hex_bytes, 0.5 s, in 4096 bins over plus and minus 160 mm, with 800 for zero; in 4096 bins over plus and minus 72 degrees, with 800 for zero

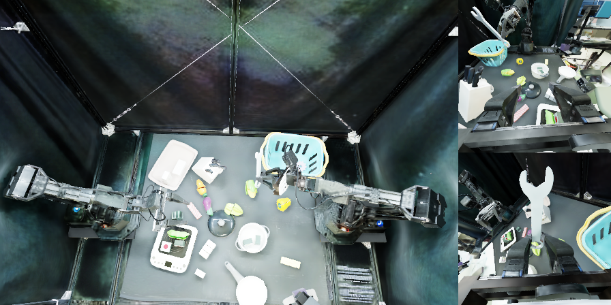R 128 1024 356, -87 40 31, 49 52 70, 20. L -145 1047 225, 96 26 -7, -5 -9 -99, 60. Camera 1248, 1 91 41, 100 -1 0

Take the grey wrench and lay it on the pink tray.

7EE4BA95D9EF904513FFFC81522AA87BC91F85940F
